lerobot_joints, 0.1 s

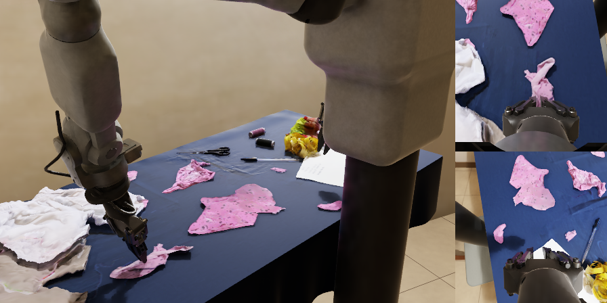R joints 43 6 -114 131 41 -35 -21, 256 -188 91, 9 37 -93, 97 -25 0, 23. L joints -55 -21 141 -104 -28 3 26, 275 351 15, 0 -31 -95, -100 0 0, 11. Camera -498 880 625, 66 -65 -39, -70 -71 0
{"right_j1.pos": 42.9, "right_j2.pos": 6.2, "right_j3.pos": -114.3, "right_j4.pos": 131.1, "right_j5.pos": 40.7, "right_j6.pos": -34.8, "right_j7.pos": -20.6, "right_grip.pos": 26, "left_j1.pos": -54.5, "left_j2.pos": -21.1, "left_j3.pos": 140.5, "left_j4.pos": -103.9, "left_j5.pos": -27.8, "left_j6.pos": 2.5, "left_j7.pos": 26.2, "left_grip.pos": 13}

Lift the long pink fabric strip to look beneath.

{"right_j1.pos": 42.9, "right_j2.pos": 6.2, "right_j3.pos": -114.3, "right_j4.pos": 131.1, "right_j5.pos": 40.7, "right_j6.pos": -34.8, "right_j7.pos": -20.6, "right_grip.pos": 25, "left_j1.pos": -53.8, "left_j2.pos": -21.8, "left_j3.pos": 139.7, "left_j4.pos": -103.2, "left_j5.pos": -28.5, "left_j6.pos": 2.2, "left_j7.pos": 26.4, "left_grip.pos": 13}
